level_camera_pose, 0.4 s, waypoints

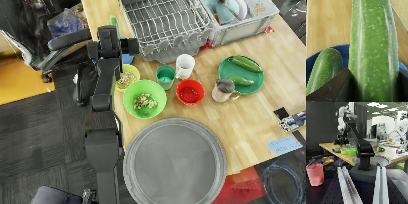R -152 644 558, -10 51 85, 99 1 12, 32. Camera 743, 0 91 42, 100 0 0
R462661389490551585599501512032

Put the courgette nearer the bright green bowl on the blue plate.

R462662392490551586599501511027
